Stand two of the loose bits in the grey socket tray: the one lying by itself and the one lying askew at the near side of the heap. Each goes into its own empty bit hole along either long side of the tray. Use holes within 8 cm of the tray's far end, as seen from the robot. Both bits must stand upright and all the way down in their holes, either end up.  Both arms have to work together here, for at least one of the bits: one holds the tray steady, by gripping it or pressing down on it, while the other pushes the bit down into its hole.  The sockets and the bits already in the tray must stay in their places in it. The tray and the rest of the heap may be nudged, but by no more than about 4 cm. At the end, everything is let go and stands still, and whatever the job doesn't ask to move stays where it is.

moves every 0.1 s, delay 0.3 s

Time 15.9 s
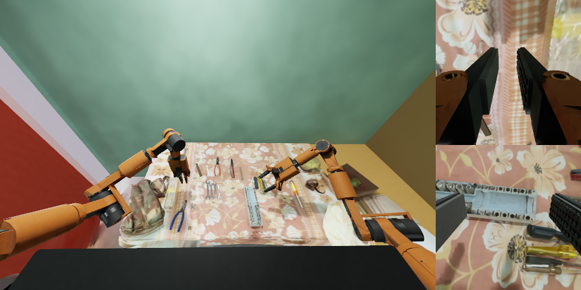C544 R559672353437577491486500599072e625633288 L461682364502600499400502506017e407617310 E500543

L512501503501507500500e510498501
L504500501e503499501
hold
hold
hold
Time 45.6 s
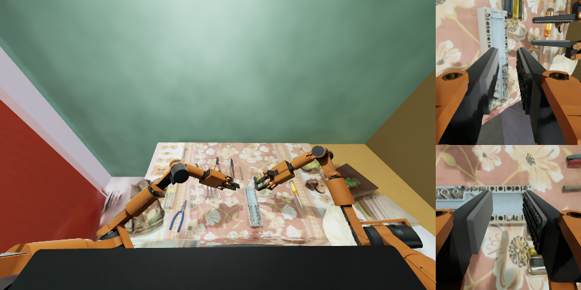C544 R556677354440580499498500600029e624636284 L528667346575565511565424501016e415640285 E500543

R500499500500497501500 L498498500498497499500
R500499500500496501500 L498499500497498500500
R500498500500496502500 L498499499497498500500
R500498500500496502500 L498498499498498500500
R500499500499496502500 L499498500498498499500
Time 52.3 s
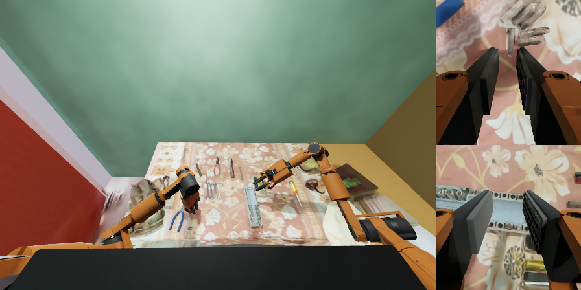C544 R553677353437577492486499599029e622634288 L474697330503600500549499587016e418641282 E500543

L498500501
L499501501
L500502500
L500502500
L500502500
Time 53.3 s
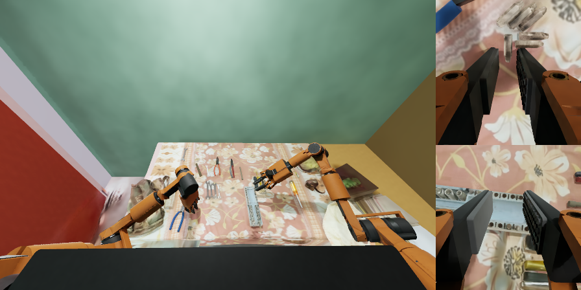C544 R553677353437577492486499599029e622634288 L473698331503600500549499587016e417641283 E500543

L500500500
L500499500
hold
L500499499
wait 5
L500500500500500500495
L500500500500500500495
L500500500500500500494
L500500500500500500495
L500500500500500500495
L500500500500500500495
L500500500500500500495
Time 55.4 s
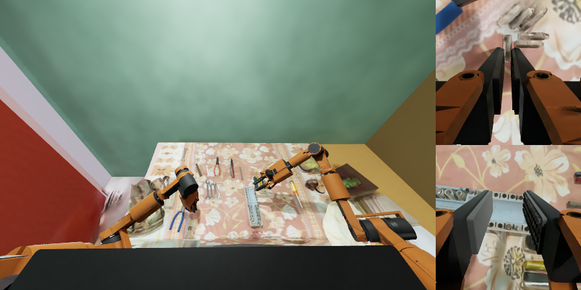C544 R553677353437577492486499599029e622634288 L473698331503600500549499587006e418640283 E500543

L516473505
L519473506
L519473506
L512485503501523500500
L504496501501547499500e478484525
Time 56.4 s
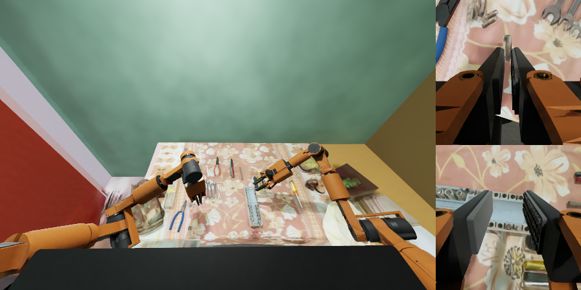C544 R553677353437577492486499599029e622634288 L481680333503600500596497529006e418629298 E500543

L500501500501552499500
L499500501501529500500
L499499501501505500500e501501499
Le504504496
hold
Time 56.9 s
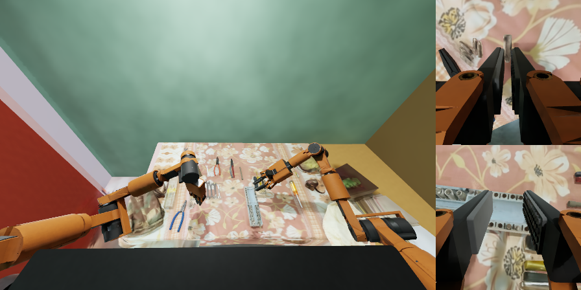C544 R553677353437577492486499599029e622634288 L481680333503600499583497445006e413624304 E500543

hold
hold
L503501500500501500500e502500500
L510503500499504497500e503501499
L520506501499507494500e503503498
L529508502500510491500e504504496
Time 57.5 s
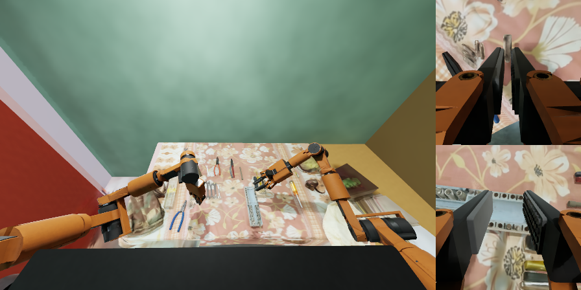C544 R553677353437577492486499599029e622634288 L481680333503600499583497445006e413624304 E500543

L537508502500512488500e504505495
L543508503501514486500e505506494
L548507504502516484500e506506494
L551506506504516483500e506507493
L552503509506515482500e507507492
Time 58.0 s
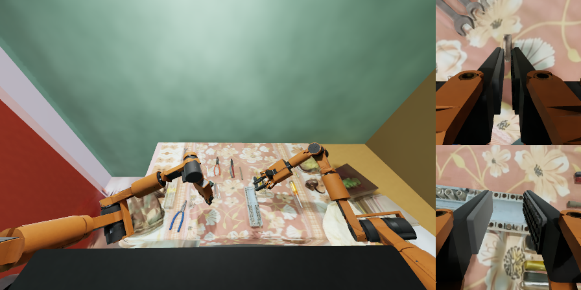C544 R553677353437577492486499599029e622634288 L498684335521598498568484428006e415626302 E500543

L551501510508515481500e507507492
L549499512509514482500e507507492
L545497514511512483500e508506492
L541494516512510484500e507506492
L535494516512509486500e507505493
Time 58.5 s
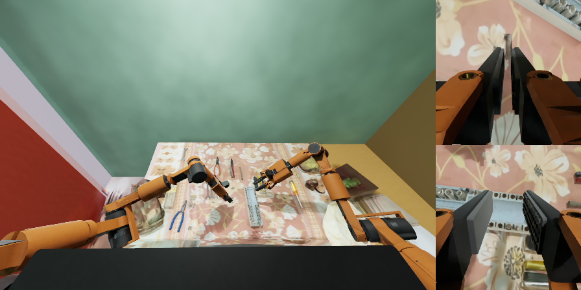C544 R553677353437577492486499599029e622634288 L525685340551586499536478409006e419629299 E500543

L531494516512507487500e507505494
L525494515511505489500e506504494
L518495513509504492500e505503495
L512497510507502495500e504502497
L507498506504501497500e502501498
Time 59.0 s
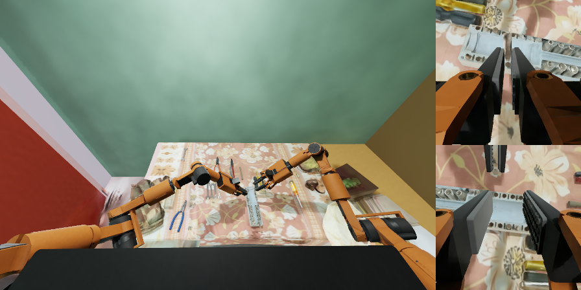C544 R553677353437577492486499599029e622634288 L542682349572569507516494401006e422631295 E500543

L502500502e501501499
hold
hold
hold
hold
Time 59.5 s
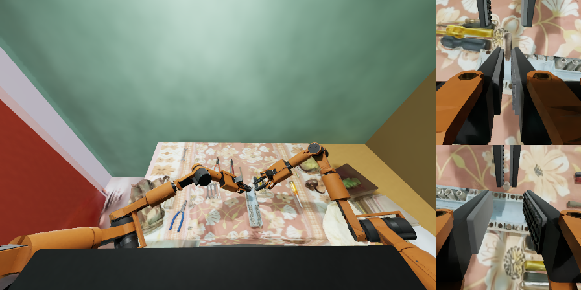C544 R553677353437577492486499599029e622634288 L546681352575565510513500401006e423632294 E500543

R499500500500500500495
R498501499500500500495
R497501499500500500491
R497501500500500500493
R498500500500500500495
R499500500
R498501499
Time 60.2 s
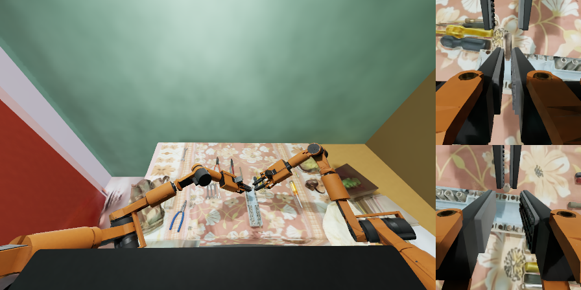C544 R552677353437577492486500599018e621634288 L546681352575565510513500401006e423632294 E500543

R498501499
R498501499
hold
R498501500
R497501500
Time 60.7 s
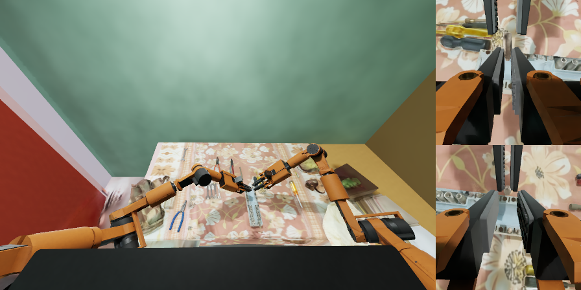C544 R552678353437577491486500599018e621635288 L546681352575565510513500401006e423632294 E500543

R497501500
R498501500
R499500500
hold
hold
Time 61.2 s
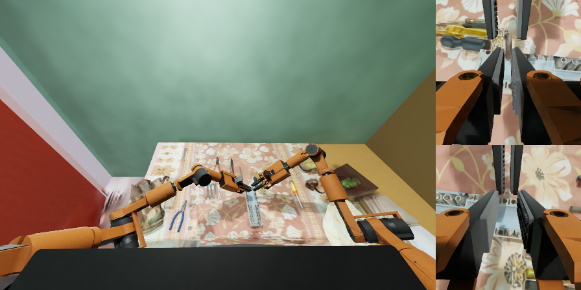C544 R551678353437577492486500599018e621635288 L546681352575565510513500401006e423632294 E500543

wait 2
R500500500500500500495
R499500500500500500495
R499500500500500500493
R500500499500500500494
R500500500500500500495
R500500500500500500495
R500500500500500500495
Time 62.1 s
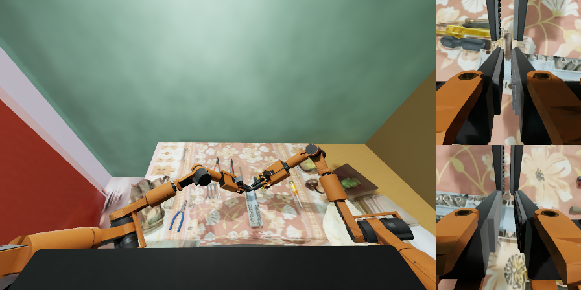C544 R550678353437577492486499599007e620635288 L546681352575565510513500401006e423632294 E500543

R500500500500500500495
R500500500500500500505
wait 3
L500500500500500500514
L500500500500500500511
L500500500500500500508
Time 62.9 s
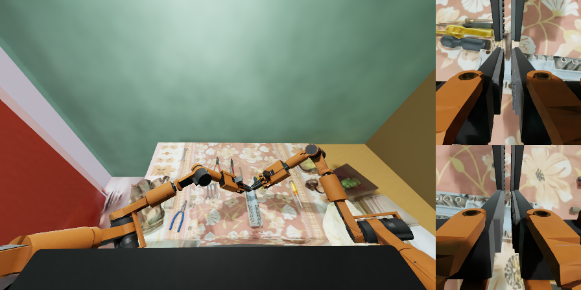C544 R550678353437577492486499599006e620635288 L546681352575565510513500401006e423632294 E500543

hold
R503496501 Le505504494
R506491501 Le505504494
R507490501
R506491501
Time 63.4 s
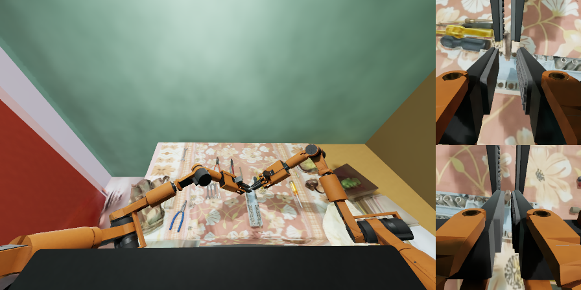C544 R551677352437577491486500599006e621635288 L546681352575565510513500401016e424633294 E500543

R504495501
R502502500500507497500 L500503500
R500507500500515494500 L501506501
R500509500500517493500 L501507501
R501508500500515493500 L500507500
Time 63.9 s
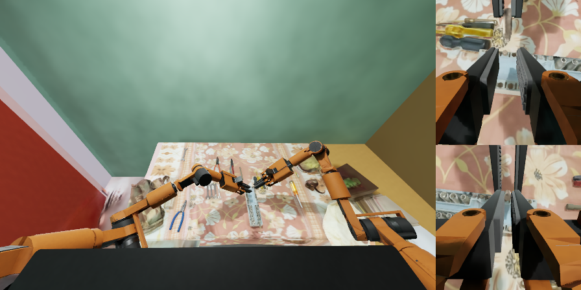C544 R553674353438578494491500600006e622635287 L546681351575565510513500401016e425633293 E500543

R501505500501509496500 L500504500
R500504500500510496500 L500503500
R500504500499515494500 L500504500
R500505500499516493500 L500505500
R501505499498516493500 L501505500
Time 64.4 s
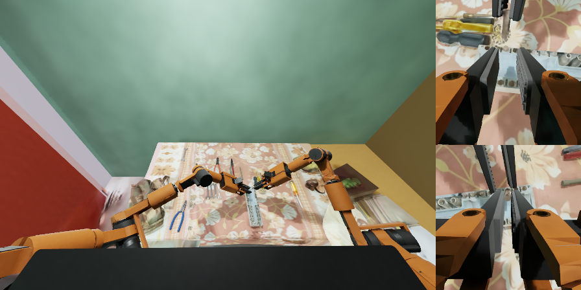C544 R554678353448585509517500599006e621639280 L546684352575565510513500401016e425633292 E500543

R500505500497516494500 L501504501
R500504500498515495500 L500503500
R499502500499509496500 L500503500
R500503499498510496500 L500503500
R500503500496515495500 L500503500
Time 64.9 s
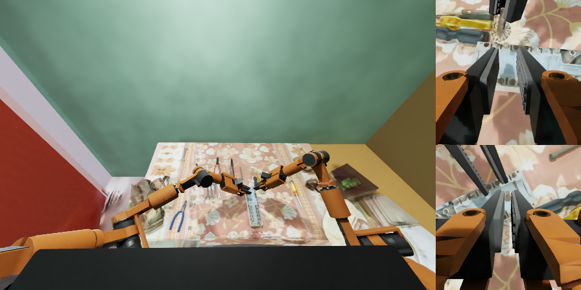C544 R554680353462590520547500588006e617642278 L546686352575565510513500401016e426633292 E500543

R499502500498509497500
R499501500498509497500
R501502500496515495500 L500502500
R499501499495516495500 L500502500
R500501499495516495500 L500502500
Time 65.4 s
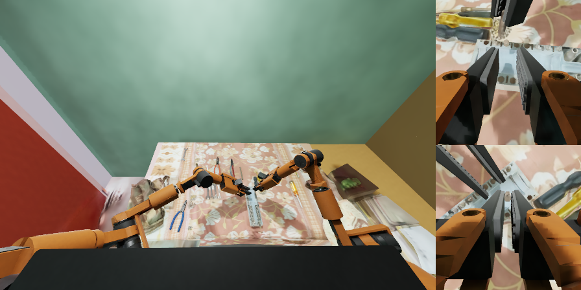C544 R555681353473594522564501577006e611642279 L546687352575565510513500401016e426634292 E500543

R500502499495517496500 L500502500
R499501499495517496500 L500502500
R499501499494516496500 L500503500
R499501500494516497500 L500503500
R500502499494516497500 L500502500
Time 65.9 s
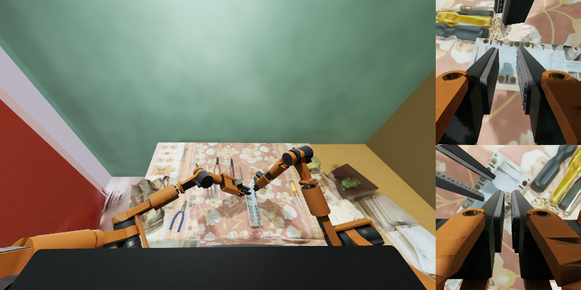C544 R555682352488597519585500552006e601641283 L546688352575565510513500401016e426634292 E500543

R500502499493516498500 L500502500
R499501499493517498500 L500502500
R499501499493517498500 L501502500
R499501499493516499500 L500502500
R500501499494517500500 L500502500
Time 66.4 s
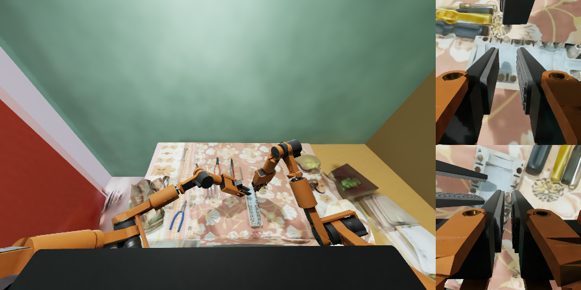C544 R555683352498600509597500523006e592638288 L546689352575565510513500401016e426634292 E500543

R500500500497510500500
hold
hold
hold
R500501499 L500501500
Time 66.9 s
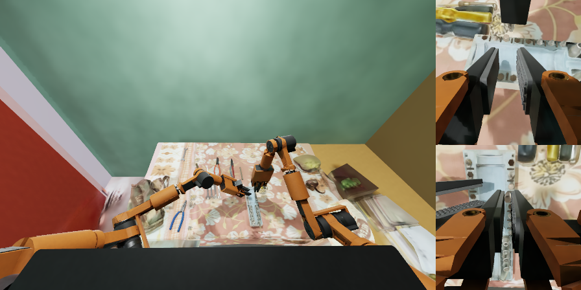C544 R555683352500600501600500502006e587636291 L547689352575565510513500401016e427634292 E500543

R500502499 L500502500
R500502499 L500503500
R501502499 L500503500
R501502499 L500502500
R501503499 L500502500
R500503499 L500503500
R500502499 L500503500
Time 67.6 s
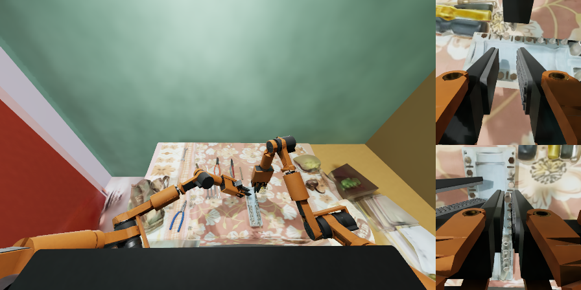C544 R555684351500600501600500502006e587636290 L547690352575565510513500401016e427634291 E500543

R501502499 L500502500
R501502499 L499503500
R501503499 L500503500
R501503499 L500503499
R500500500 L500500500
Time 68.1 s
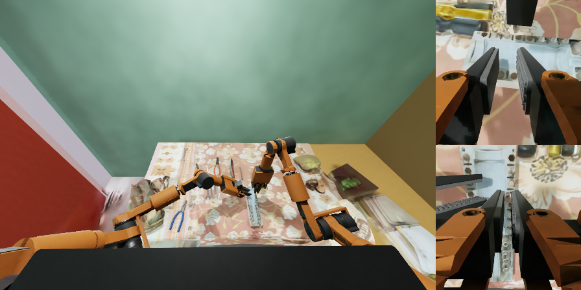C544 R556685350500600501600500501006e587637290 L547691352576565510514500401016e427634291 E500543

R500500500
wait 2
L499502500
L499502500
L498502500
L498503499
L498503499
L499502500
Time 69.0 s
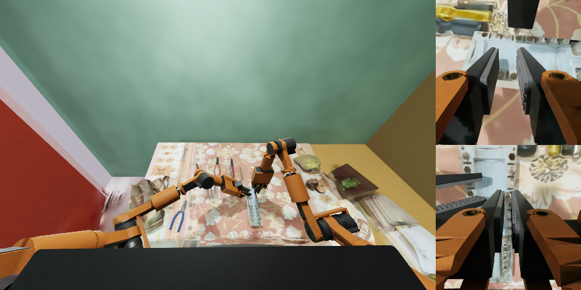C544 R556686350500600501600500501006e588637289 L547691352576564510513500401016e427634291 E500543

L499502500
L499502500
L499502500
L499502500
L499502499
L499502499
L499502500
R501501500 L499502500
R501502500 L499502500
R501502499 L499502500
L499502500
R501502500 L498502500
R501502500 L498502500
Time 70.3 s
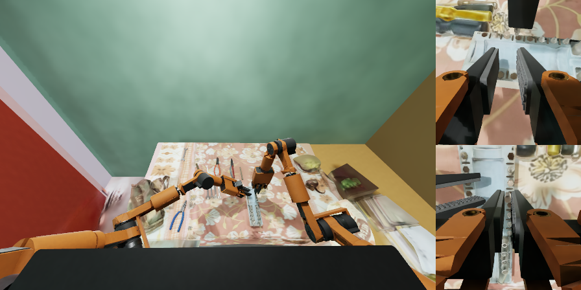C544 R556686350500600501600500501006e588637289 L547691352576564510513500401016e427634291 E500543

R501502499 L499502499
L499502499
R500502500 L499502500
R501502500 L499502500
R501502499
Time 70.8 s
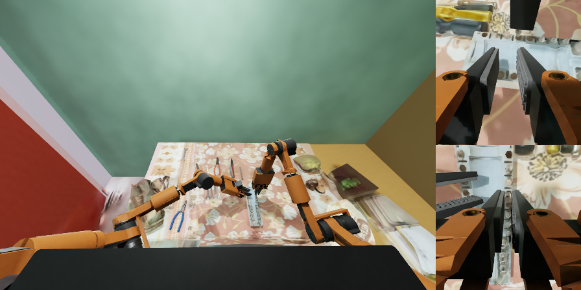C544 R557687350500600501600500501006e588638288 L547691352576564510513500401016e427634291 E500543

L499502500
R500502500 L499502500
R500503500 L499502500
R500503500 L499502500
R500503500 L499501500
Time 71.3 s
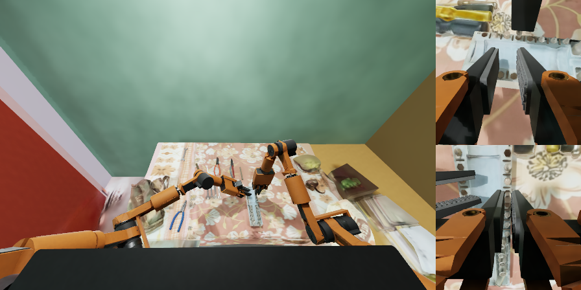C544 R557687350500600501600500501006e588638288 L547691352576564510513500401016e427634291 E500543

L499502499
R500502500 L498502500
R500502500 L499502500
R500503500 L499502499
R500503500 L499502500
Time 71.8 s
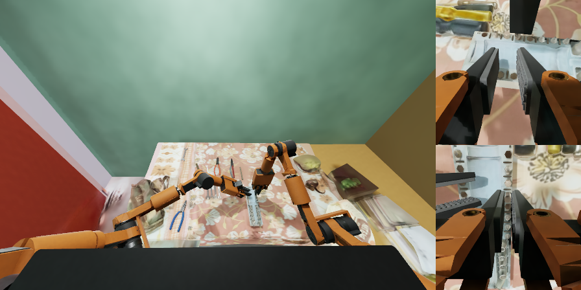C544 R557688350500600501600500501006e589638288 L547691352576564510513500401016e427634291 E500543

R500502500 L499502500
R500502500 L499502500
R500503500
R500503500 L499502499
R500503500 L498502499
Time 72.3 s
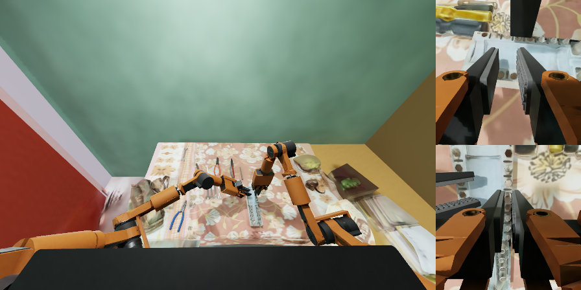C544 R557689350499600501600501501006e589638287 L547691352576564510513500401016e427634291 E500543

R500502500 L499502500
R500502500 L499502500
R500503500 L499502499
R500503500 L499502499
R500503500
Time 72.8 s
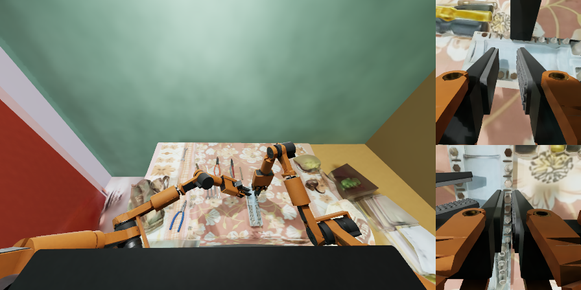C544 R557691350499600501600501501006e589639287 L547691353576564510513500401016e427634291 E500543

R500502500
R500502500 L499502500
R500502500 L499502500
R500503500
R500503500 L499502499
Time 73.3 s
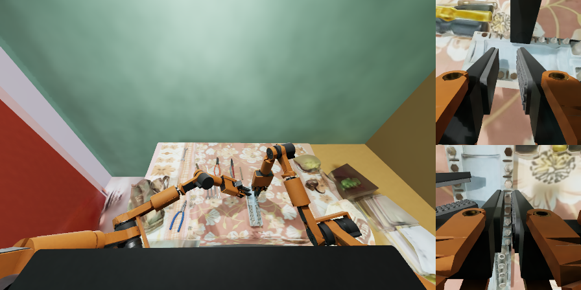C544 R557692350499600501600501501006e589639286 L547691353576564510513500401016e427634291 E500543

R500502500 L499502500
R500502500 L499502500
R500503500
R500503500 L499502500
R500500500 L499502500
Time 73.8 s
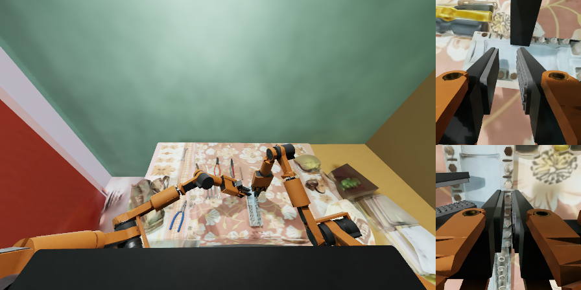C544 R557693350499600501600501501006e589639286 L547691353576564510513500401016e427634291 E500543

L499502499
L499502499
L499502500
R500501500500500500525
R500501500500500500525 L499502500
R500484500500500500520 L493489499
R498466500500500501507 L487477498
R499453501 L477469498
R499449501 L469465497
R499470502 L480481498
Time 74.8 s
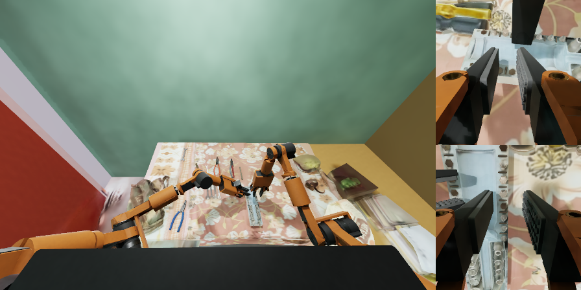C544 R557687349500600500600500502029e589638288 L544687352575565510514499401016e424634291 E500543

R499492501 L494496500
hold
hold
hold
hold
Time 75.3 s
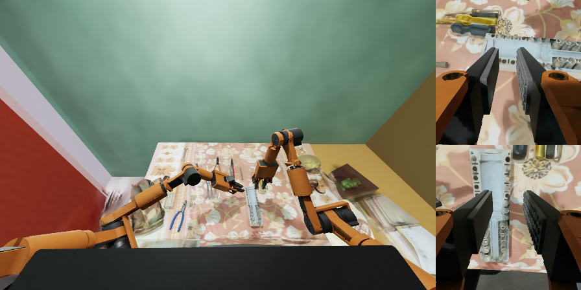C544 R557673350499600501600501502029e588634294 L536679351575565510514500401016e416635292 E500543

hold
hold
hold
hold
hold
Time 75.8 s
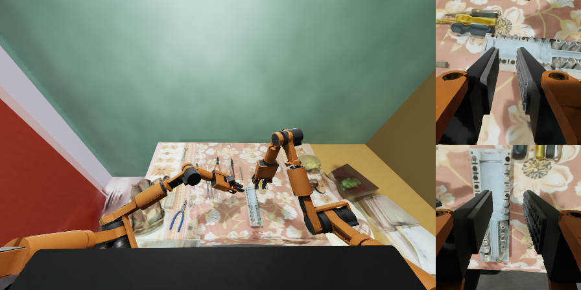C544 R557673350499600501600501502029e588634294 L536679351575565510514500401016e416635292 E500543

hold
hold
hold
hold
